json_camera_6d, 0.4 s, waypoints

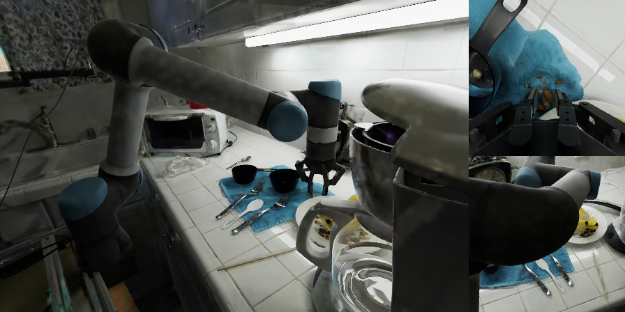R 241 97 672, 8 92 39, 91 9 -40, 26. Camera 402, -8 -92 -39
{"arm": {"position": [0.241, 0.097, 0.672], "rotation": [0.409, -0.381, 0.829, 0.909, 0.095, -0.405], "gripper": 0.026}}

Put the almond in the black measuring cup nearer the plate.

{"arm": {"position": [0.242, 0.107, 0.674], "rotation": [0.417, -0.378, 0.827, 0.906, 0.104, -0.410], "gripper": 0.026}}
